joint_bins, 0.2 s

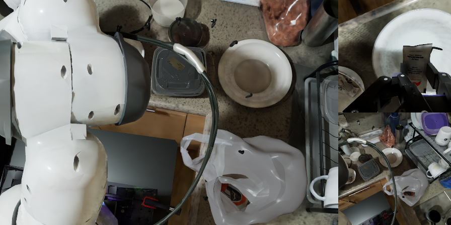R joints 61 29 48 -127 -40 142 71, 512 178 94, 2 -3 -100, 41 91 -2, 34. Camera 66 -196 1036, 28 3 -96, 12 -99 0

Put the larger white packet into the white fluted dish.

136 138 118 132 117 134 134 1
